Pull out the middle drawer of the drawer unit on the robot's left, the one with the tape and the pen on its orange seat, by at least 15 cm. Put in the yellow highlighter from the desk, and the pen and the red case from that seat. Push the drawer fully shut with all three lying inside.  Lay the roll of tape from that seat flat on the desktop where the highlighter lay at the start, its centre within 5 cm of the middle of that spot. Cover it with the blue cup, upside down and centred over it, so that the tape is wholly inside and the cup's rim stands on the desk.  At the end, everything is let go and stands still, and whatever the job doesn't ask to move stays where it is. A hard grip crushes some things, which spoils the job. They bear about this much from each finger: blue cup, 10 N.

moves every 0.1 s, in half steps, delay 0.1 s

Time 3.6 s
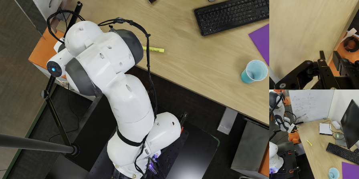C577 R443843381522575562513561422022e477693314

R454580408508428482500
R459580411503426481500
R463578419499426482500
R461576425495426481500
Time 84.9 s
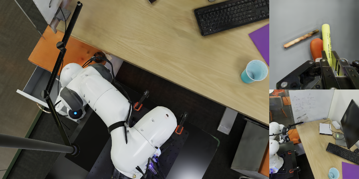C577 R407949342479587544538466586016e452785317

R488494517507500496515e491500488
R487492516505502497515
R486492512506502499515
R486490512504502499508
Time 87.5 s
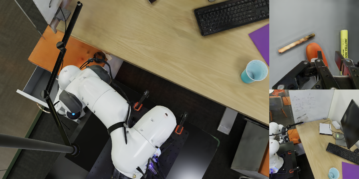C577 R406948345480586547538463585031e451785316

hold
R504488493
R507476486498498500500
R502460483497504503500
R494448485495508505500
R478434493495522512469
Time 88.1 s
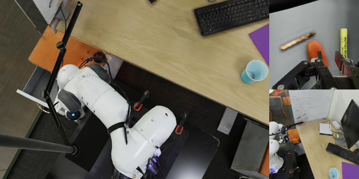C577 R406945343481586546538463585031e449781317

R465428501496534517469
R461426510498552523472
R465430515499564529482
R476440518498572533491e495452512
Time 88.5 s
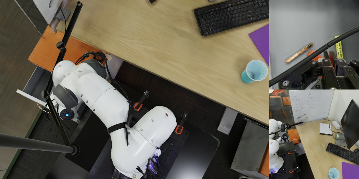C577 R399935343481585550557468576000e448773318

R485450522499574535500e499462511
R494460524499574537500
R496468524498572540500
R498476523496570542500
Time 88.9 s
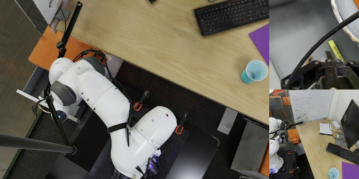C577 R396929346485582555581478554000e447769320

R500484525494568543500
R500488523493566545500
R499492521491562546500e517500518
R494496518487558549500e519502520
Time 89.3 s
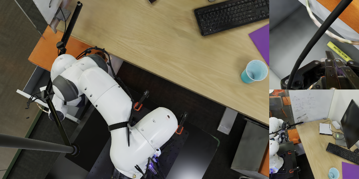C577 R396926349487580558597497526000e450768323

R492498517486556551500
R485502512480552552500
R484506510474550554500
R483510506468546553500
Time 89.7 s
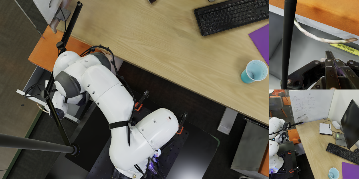C577 R395924351484581557597522495000e454767326

R484514502462546553500e550522535
R482516494454544549500e550526533
R477514489452542547500
R459506477447538544500
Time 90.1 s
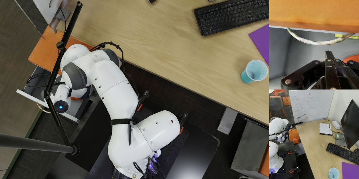C577 R394924349477586545587539469000e461768332

R451504469443536545500
R443500446438532542500
R439500431436530539500e543566508
R443498413437522535500e526564496
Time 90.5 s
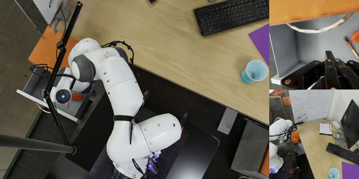C577 R387920341465591523572542445000e467770336

R445496403439514530500
R457496402448504521500
R469496403454498516500
R488504410463490509500
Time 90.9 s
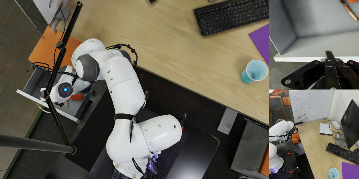C577 R380916325455589499567533434000e469774336

R499510414472484505500
R515524422482478501500
R527534425489472497500
R543548432496466491500
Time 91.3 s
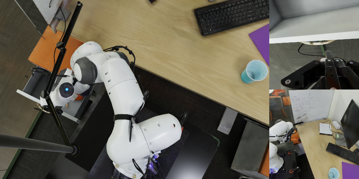C577 R382916311455588485573526437000e466776333

R554558437501462487500
R562564443506462484500
R563564449510462483500
R553556464511468485500
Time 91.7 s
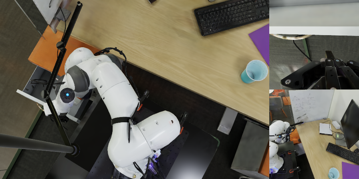C577 R391924299466592480585521452000e459776328

R544546479511474487500
R530534503508484492500
R519524520509490494500
R517516541509490496500
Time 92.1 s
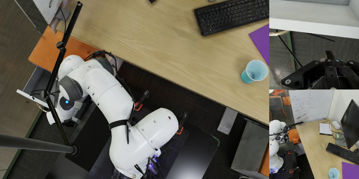C577 R397929295473594481591518462000e453777323

R518510553511488495500
R525508574515482494500
R530504587516478492500
R534502595520472491500
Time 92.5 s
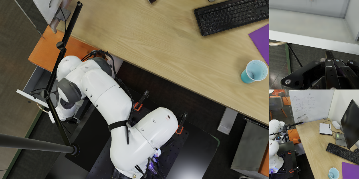C577 R401930302477596486593518469000e451775321

R536500600524468488500e466482471
R540500611532468486500
R542500617535468485500
R542498619541474483500
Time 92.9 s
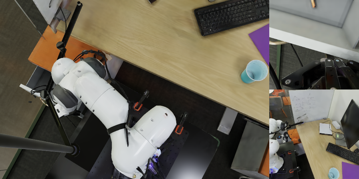C577 R406931312484598493597515482000e447773318

R543496621546478484500
R541496622550486485500
R540494620552494487500
R538492610549504490500
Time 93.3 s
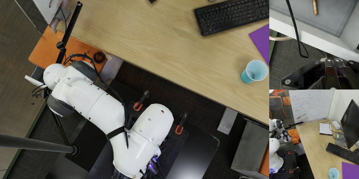C577 R413931327492599514600509496000e441769311

R534490601546510493500e476476469
R529488590542514496500e484480479
R527488582536514497500
R525486574532512498500
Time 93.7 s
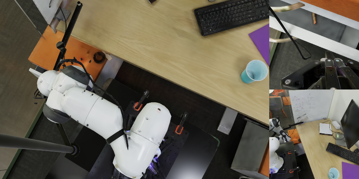C577 R417932338496594534599507491000e437767306

R523486568531510498500
R520486565531510498500
R518488562529510499500
R515488558527508499500
